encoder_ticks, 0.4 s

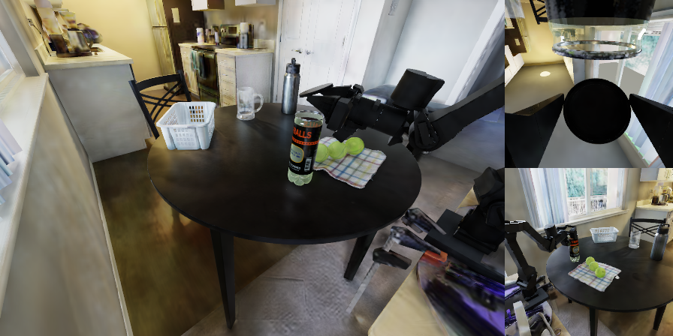R joints 20 82 28 65 0 179, 388 141 272, 92 34 18, -34 94 -1, 78. Camera 66 591 410, 66 -51 -56, -61 -79 0
2275,2980,2367,2783,2045,4089,78

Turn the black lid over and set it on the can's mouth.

2275,3036,2345,2862,2048,4090,72
